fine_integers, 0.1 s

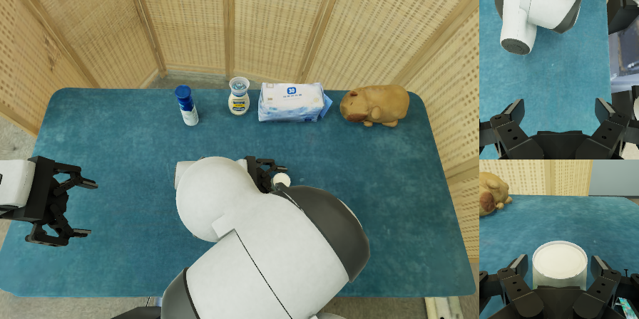R 445 -212 53, 2 -94 -34, -100 -2 0, 78. L 326 236 298, 1 -42 -91, -100 -3 0, 85. Camera 217 -56 846, 36 -2 -93, -2 -100 2
44481,-21187,5279,14761,-14456,10400,7812,32642,23583,29831,20121,-19581,4427,8496

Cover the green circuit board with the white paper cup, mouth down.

44533,-21492,5331,14784,-14492,10413,7816,32657,23592,29819,20123,-19583,4424,8454
